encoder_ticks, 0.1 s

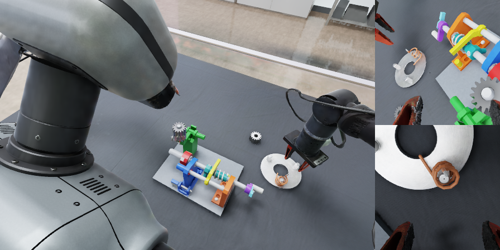R joints 35 132 -75 -7 -86 88, 451 -295 141, 0 1 -100, -51 -86 -1, 41. L joints -38 133 -70 135 -47 -81, 388 81 275, -21 -84 -50, -69 49 -54, 40. Camera 4 -197 696, 57 33 -76, 50 -87 0
2445,3548,1193,1973,1070,3054,41,1611,3565,1252,3584,1509,1130,40

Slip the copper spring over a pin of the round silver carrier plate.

done
